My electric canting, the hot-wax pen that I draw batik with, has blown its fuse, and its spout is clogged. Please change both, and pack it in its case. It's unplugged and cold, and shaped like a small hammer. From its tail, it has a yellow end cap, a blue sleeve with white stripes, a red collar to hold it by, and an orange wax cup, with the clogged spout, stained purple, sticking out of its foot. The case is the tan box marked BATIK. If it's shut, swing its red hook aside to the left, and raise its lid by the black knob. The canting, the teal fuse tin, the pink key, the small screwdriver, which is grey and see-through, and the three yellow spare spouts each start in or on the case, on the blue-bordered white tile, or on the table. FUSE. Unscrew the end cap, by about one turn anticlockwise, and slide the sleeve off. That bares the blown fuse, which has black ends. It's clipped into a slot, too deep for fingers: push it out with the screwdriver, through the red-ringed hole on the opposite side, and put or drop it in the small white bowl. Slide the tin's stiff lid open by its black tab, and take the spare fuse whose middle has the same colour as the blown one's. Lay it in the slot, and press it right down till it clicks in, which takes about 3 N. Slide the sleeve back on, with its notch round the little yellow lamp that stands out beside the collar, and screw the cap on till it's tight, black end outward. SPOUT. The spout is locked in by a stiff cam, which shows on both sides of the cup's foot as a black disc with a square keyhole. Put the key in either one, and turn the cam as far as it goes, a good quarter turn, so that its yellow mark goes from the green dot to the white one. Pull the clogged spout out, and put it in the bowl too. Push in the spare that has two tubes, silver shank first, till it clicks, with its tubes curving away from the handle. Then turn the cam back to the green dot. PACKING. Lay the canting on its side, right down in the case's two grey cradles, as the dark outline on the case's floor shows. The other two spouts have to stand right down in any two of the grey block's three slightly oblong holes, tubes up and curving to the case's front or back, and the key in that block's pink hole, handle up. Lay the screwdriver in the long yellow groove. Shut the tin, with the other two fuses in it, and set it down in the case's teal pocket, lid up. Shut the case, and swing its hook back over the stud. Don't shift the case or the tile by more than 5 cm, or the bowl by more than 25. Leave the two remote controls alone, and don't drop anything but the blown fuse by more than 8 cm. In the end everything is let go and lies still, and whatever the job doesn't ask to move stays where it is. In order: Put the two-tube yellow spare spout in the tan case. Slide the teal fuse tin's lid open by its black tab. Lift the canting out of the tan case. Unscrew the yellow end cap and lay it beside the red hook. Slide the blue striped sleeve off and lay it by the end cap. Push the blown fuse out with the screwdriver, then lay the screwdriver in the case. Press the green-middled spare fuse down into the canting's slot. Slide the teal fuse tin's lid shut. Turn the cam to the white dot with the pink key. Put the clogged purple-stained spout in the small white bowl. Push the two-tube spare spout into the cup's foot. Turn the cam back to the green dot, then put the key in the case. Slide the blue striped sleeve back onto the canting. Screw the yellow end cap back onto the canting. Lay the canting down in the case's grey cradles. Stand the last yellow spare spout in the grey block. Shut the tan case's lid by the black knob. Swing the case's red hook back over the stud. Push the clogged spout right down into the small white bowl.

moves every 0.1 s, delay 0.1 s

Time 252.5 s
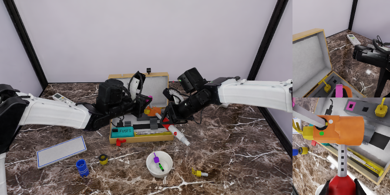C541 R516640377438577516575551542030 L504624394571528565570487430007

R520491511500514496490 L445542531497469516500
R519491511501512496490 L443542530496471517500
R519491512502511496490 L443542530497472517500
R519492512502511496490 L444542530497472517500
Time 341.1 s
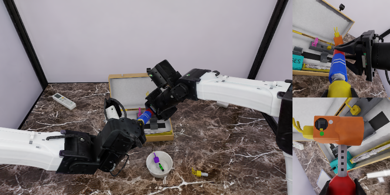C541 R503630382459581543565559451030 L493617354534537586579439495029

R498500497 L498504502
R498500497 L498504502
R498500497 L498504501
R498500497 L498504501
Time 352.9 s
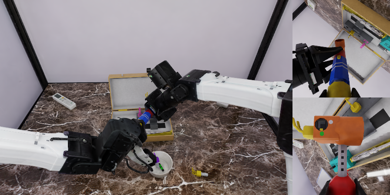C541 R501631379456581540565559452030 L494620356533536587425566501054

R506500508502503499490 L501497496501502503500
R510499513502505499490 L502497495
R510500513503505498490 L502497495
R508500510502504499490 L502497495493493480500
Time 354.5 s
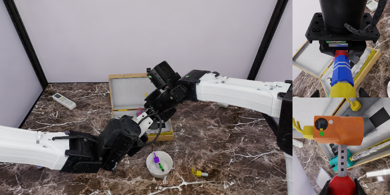C541 R502631381458581542565559452030 L492620357531537587580540455054

L502495497471469419500
L503495497471469419500
L503495497472469419500
L503495497472469419500
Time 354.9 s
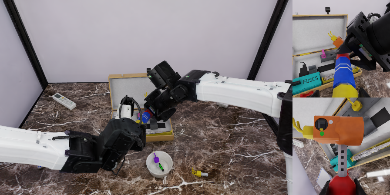C541 R502630381458580542565559452030 L492620357531537587593468480054

L503495497472469420500
L502495497472469420500
L502495498472469420500
L502495498479477440500
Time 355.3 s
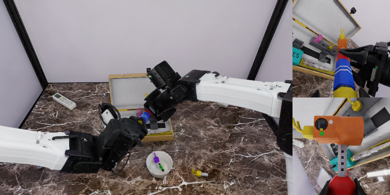C541 R502630381458580542565559452030 L492621357532537587550415518054

L502495498487486460500
L502495498493492478500
L502495498496496487500
L502495498498498491500
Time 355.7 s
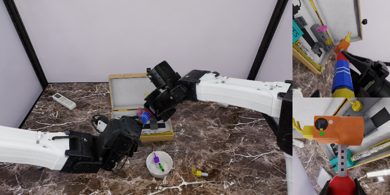C541 R502630381458580542565559452030 L492621357532537587521407531054

L502495498499499494500
L502495498499500496500
L502495498
L502495498
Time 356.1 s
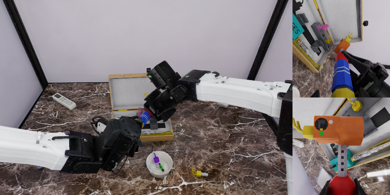C541 R502630381458580542565559452030 L492621357532537587516407533054

L502495499
L501495499
L501496500
L501496500
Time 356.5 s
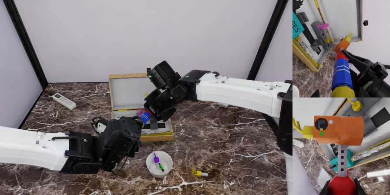C541 R502630381458580542565559452030 L492620356533537587516407533054

L501497500
hold
hold
hold
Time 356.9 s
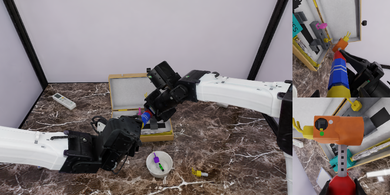C541 R502631381458580542565559452030 L493619356533536587515407533054

hold
hold
hold
hold
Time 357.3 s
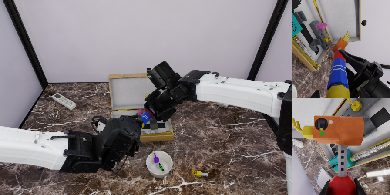C541 R502631381458580542565559452030 L493619356533536587515407533054

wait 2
L501500497
L502499495
L501499495
L500499497
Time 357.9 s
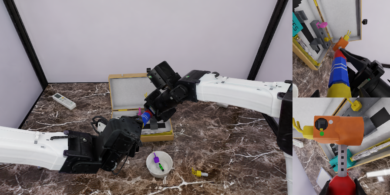C541 R502631381458580542565559452030 L493619355534537587516407533054

hold
L498500500
hold
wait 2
L498499501
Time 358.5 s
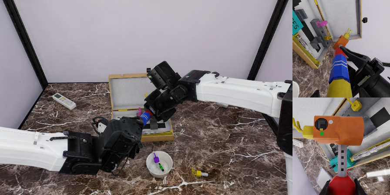C541 R502631381458580542565559452030 L493619355534537587517407533054

hold
hold
hold
hold
